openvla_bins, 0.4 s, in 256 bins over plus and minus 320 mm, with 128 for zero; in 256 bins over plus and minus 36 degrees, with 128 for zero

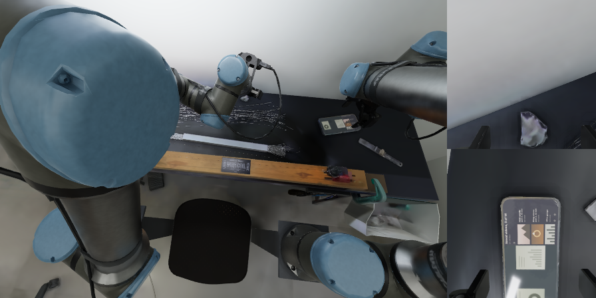R 480 -124 709, -1 37 93, 16 92 -37, 87. L 91 -237 764, 24 -13 96, 89 42 -16, 87. Camera 671, 1 -38 -93

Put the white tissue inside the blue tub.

128 128 128 128 128 128 255 129 129 133 128 128 128 146
